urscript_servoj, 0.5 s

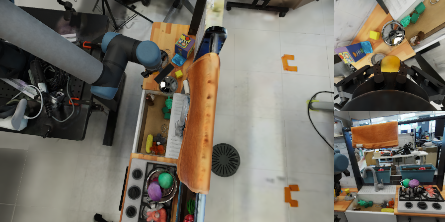R joints -189 -48 105 -142 -75 27, 603 107 102, -3 27 -96, -60 -78 -20, 50. Camera 715 -261 922, -3 21 -98, 99 15 0
servoj([-3.2946, -0.8455, 1.8341, -2.4852, -1.3099, 0.4772])
rq_move(106)

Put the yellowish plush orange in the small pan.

servoj([-3.1182, -0.7347, 1.7492, -2.5392, -1.3893, 0.6099])
rq_move(227)
